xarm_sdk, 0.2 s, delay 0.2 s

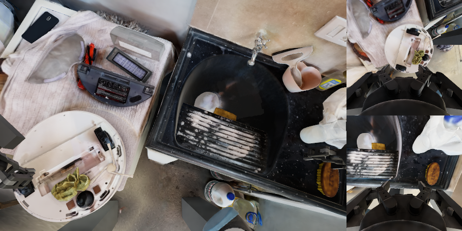R 312 -501 345, -7 2 -100, -30 -95 0, 85. L 333 305 435, -1 1 -100, -67 -74 0, 85. Camera 311 17 935, 23 -12 -97, -3 -99 12
right.set_servo_cartesian([312.4, -501.5, 345.3, -179.9, 4.1, -17.7])
right.set_gripper_position(847)
left.set_servo_cartesian([333.1, 305.3, 435.3, -179.9, 0.5, -42.3])
left.set_gripper_position(850)

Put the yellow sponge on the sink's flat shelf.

right.set_servo_cartesian([426.2, -474.9, 243.0, -179.1, 6.1, -18.5])
right.set_gripper_position(848)
